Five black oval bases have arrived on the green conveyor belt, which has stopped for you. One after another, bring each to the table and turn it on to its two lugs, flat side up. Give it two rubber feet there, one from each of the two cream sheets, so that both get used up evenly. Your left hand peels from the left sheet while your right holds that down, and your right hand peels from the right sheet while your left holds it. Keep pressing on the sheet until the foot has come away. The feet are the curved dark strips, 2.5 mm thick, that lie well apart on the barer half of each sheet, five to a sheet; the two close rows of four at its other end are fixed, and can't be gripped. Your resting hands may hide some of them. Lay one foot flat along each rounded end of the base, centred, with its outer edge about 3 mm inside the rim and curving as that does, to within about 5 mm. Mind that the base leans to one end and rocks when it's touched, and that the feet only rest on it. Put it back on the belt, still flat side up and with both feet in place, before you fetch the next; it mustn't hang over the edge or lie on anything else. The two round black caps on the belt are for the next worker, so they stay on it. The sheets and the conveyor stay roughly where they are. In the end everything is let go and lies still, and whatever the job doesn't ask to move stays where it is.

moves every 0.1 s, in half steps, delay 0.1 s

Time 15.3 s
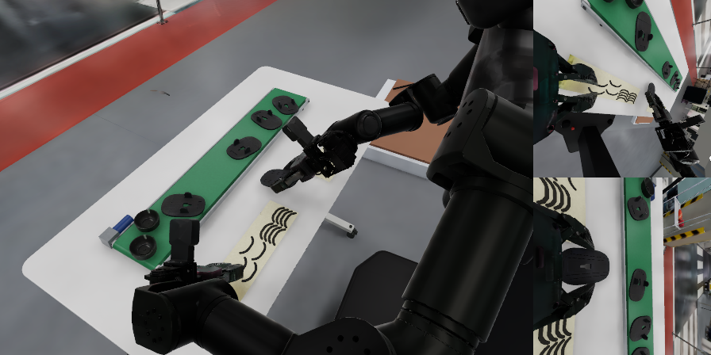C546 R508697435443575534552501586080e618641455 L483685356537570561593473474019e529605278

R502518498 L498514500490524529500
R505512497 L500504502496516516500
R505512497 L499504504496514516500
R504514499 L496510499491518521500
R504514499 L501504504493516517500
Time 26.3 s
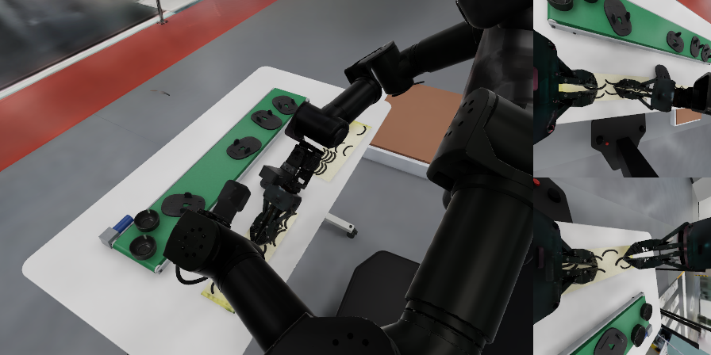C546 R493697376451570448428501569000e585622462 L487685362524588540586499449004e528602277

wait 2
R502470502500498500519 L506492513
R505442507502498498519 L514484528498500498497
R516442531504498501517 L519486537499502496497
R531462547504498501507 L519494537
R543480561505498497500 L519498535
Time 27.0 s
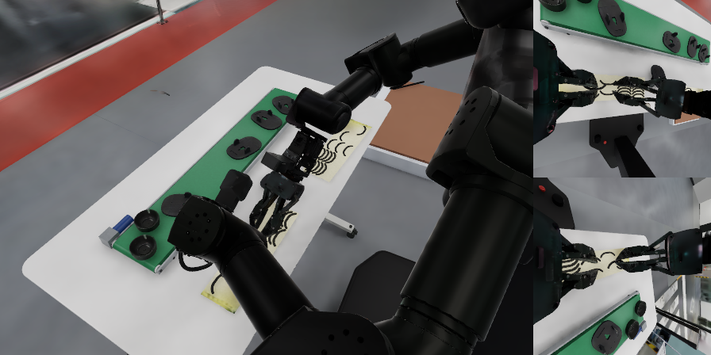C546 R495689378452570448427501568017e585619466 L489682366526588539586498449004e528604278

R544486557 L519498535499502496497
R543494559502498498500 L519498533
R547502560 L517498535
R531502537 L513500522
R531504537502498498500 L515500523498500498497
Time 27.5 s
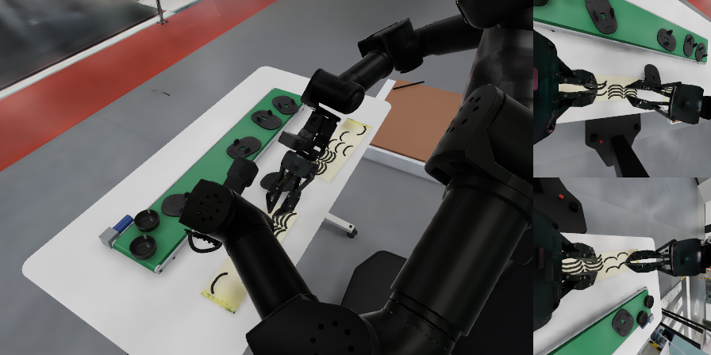C546 R506686394454573449426500567019e596614479 L493682375528588539586496449004e526608283

R542502545 L514500526
R547504564505498497500e555488535 L521498536501502496497
R530504539e537496520 L515500523
R531504535 L511500522
R542504545500498498500 L512500526496500497497
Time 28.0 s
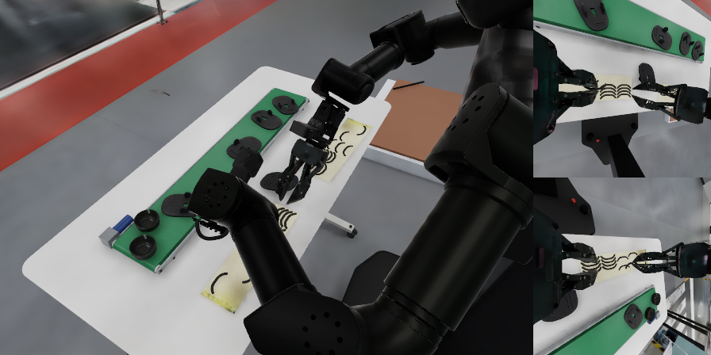C546 R514686405456574450425500566019e605612486 L496682381529588538586493449004e525611287

R551508562 L519498533
R533504537502500498500 L514498524
R535506538505500497500 L513500520
R544504545 L516500527498500498497
R547506562502498498500 L521498534499502496497
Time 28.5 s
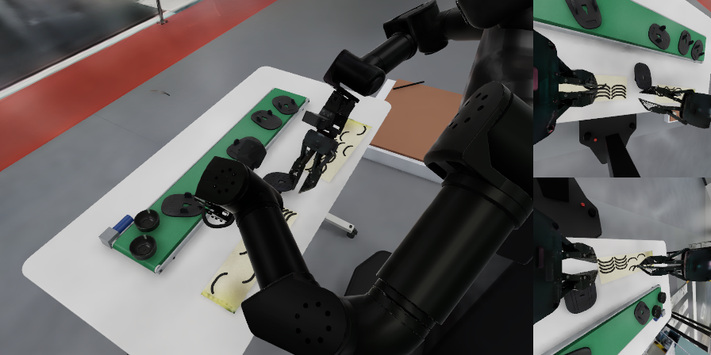C546 R524687416457576450424500566019e615607492 L499681387530588537586491449004e523613292

R532504539 L513498522
R533504537503498496500 L511500522
R541502547 L512502526498498498497
R547504564504500499500 L519500533499500496497
R532506539 L513500520
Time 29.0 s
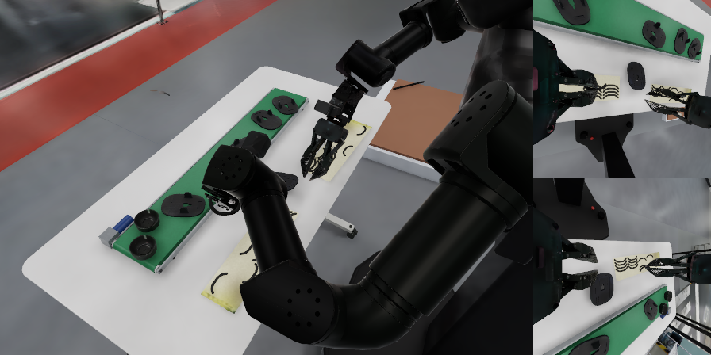C546 R533687429459577451423500564019e627601497 L502681394533587536585489449004e522616298

R535506534501498496500 L511500520
R544504545 L514500526498500498497
R549508564505500497500 L519500533
R534508540 L511500520
R535506536e536488500 L511500520498502498497
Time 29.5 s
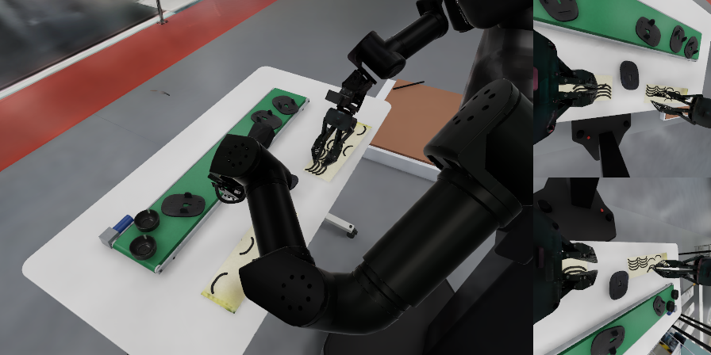C546 R541687441460578452423499564019e637594499 L505681400534587535585487449004e521618304

R544504545500498498500 L514500526496500497497
R551508562503500494500 L519500533
R532506541 L513500520498502498497
R532506539 L511502520
R543506549502498498500 L512500526498500498497
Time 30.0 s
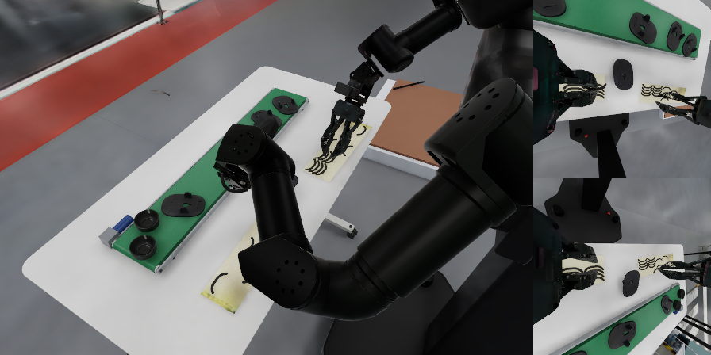C546 R549688450462580453422500563019e645590499 L508680406536587534585485449004e520619309

R552510567505500495500 L517500533
R534508540 L511500522
R534506540 L512502524498500498497
R543506547503498496500 L517500533497500495497
R542510553505500495500 L517500531
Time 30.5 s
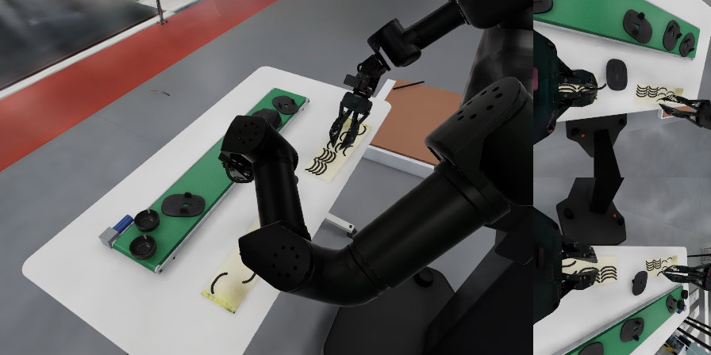C546 R558688462463581453421500562019e652584498 L512680413537587533584483449004e519620316

R536506542503498496500 L517500535
R540506543503498496500 L522500542499500496497
R539508547505500495500 L525498546499500496497
R533508537505498495500 L520502540497500495497
R526506528505498497500 L517506531
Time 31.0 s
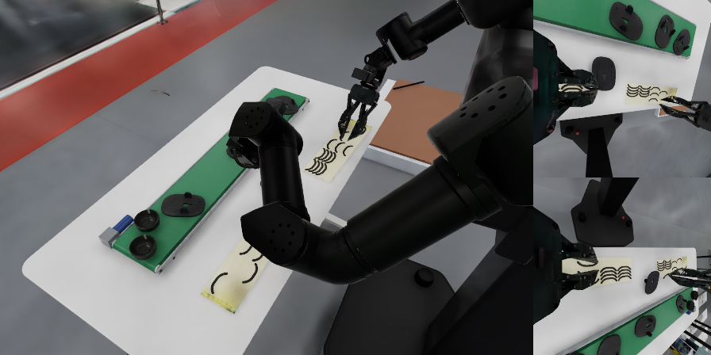C546 R567688473466583456420500560019e657580497 L517680423540586532584479449004e519621326

R524506526505498497500 L516508525497500495497
R521506519503498494500 L514512516
R518506517503498494500 L512512512497500495497
R514506516505498497500 L509516507497500495497
R513504518505498497500 L509516505497502495497
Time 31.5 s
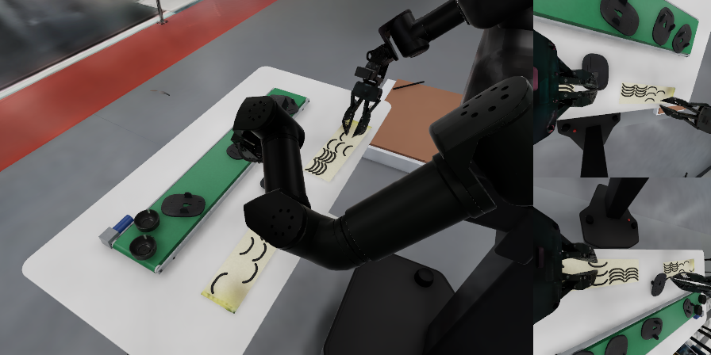C546 R571689478470585457419500558019e658579497 L520682428543585530583475450004e519622333

R510502512 L506510501
R508502511504500499500 L504510499
R510504512505498497500 L506512499
R509504509 L506512499
R505508507 L507514497
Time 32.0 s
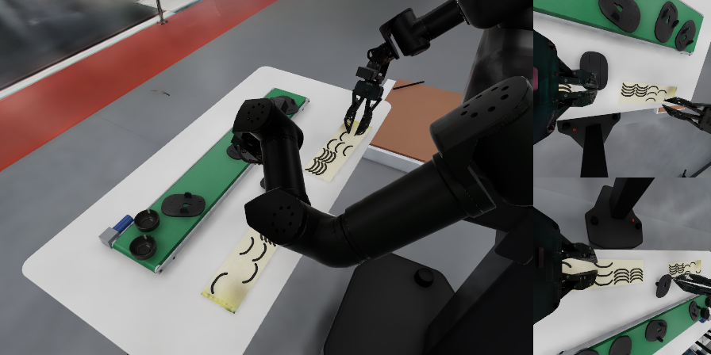C546 R573690481472587460418500557019e658578497 L521684428545585528582474449004e520622334

R503512507503498496500 L506516499
R506512503 L507516497
R504506501 L504510499
R504502503 L504506499
R504502501 L502504500
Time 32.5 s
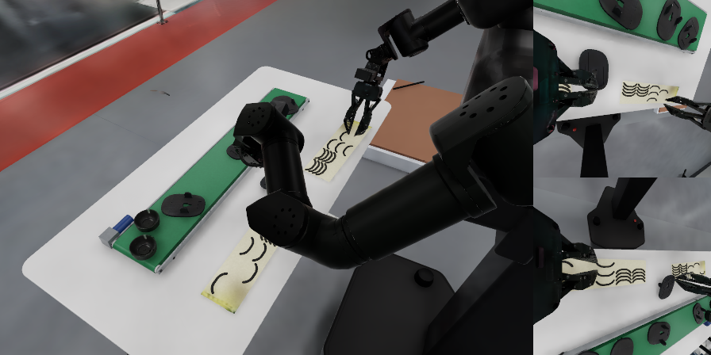C546 R574691481474588460418501557019e657579497 L521686428545585528582473449004e521623334

R502502500 L502504500
R504502501 L502504500
L504502501
L502502498
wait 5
L500504498
L500508498
L502510498
L501510496
L500508498500500500514
L498504498500500500513
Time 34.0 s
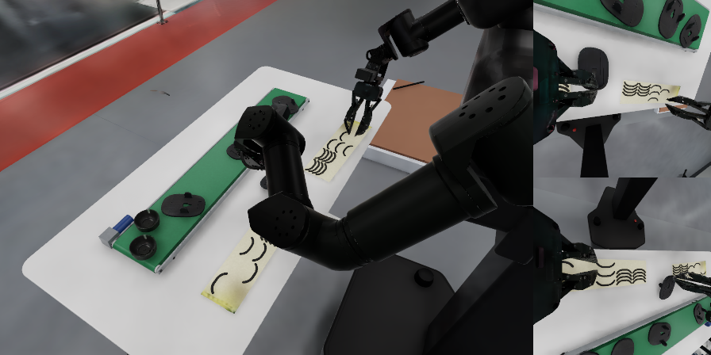C546 R574691482474588460418501557019e658579497 L522688428545585528582474449004e521624334

L503474507500500500510
L506448513
L525458534506496503500
L547486548512492504500
L565500549512492502500
